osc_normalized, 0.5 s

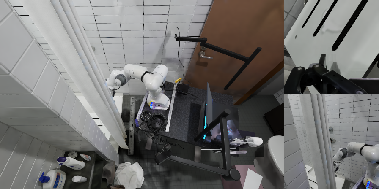R 545 150 -323, -1 86 -51, 66 -38 -65, 85. Camera -79 699 1120, 16 -55 -82, -96 -27 0

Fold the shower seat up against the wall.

[-0.001, 0.004, -0.003, -0.003, 0.000, -0.002, -1.00]
